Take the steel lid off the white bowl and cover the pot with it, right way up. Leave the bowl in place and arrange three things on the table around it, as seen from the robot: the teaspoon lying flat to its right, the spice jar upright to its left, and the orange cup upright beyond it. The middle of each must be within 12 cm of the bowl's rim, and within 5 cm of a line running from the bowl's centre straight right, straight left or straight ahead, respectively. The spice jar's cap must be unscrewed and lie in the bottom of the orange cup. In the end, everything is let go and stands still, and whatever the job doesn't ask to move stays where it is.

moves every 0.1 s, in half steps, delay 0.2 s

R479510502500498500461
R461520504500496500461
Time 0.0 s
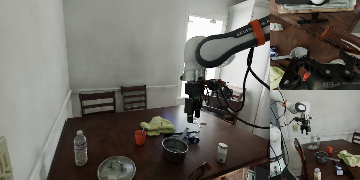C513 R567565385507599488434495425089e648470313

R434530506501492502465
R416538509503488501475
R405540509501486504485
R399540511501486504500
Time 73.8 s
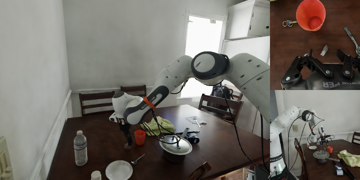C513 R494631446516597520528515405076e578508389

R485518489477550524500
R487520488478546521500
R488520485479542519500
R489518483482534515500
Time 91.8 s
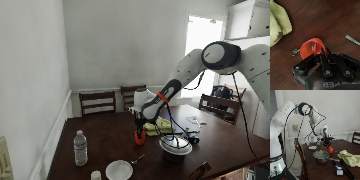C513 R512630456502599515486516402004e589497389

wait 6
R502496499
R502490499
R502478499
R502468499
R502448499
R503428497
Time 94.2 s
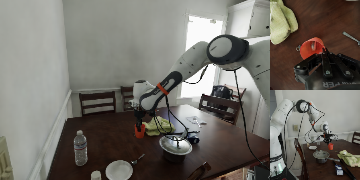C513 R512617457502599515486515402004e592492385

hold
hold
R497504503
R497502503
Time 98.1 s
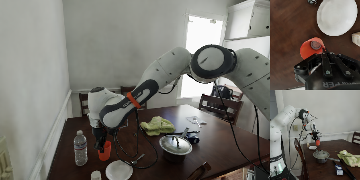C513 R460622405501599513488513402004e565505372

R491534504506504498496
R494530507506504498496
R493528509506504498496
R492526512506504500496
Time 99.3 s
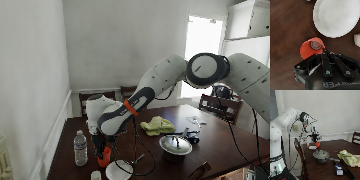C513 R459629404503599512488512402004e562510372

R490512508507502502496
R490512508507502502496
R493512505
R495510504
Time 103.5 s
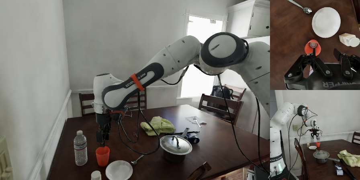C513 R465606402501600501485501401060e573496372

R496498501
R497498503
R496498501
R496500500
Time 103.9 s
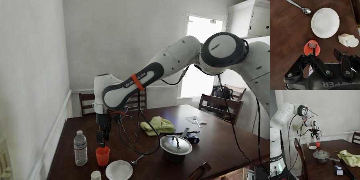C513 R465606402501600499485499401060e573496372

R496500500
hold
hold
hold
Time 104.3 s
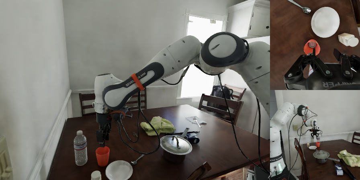C513 R465606402500600499486499401060e573495372

hold
hold
hold
hold
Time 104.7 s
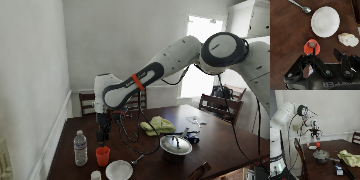C513 R465606402500600499486499401060e573495372

hold
hold
hold
hold
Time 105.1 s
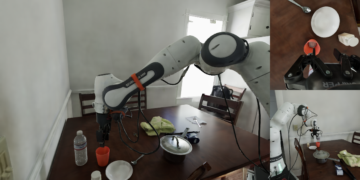C513 R465606402500600499486499401060e573495372

hold
hold
hold
hold
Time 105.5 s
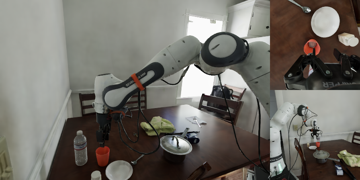C513 R465606402500600499486499401060e573495372

done
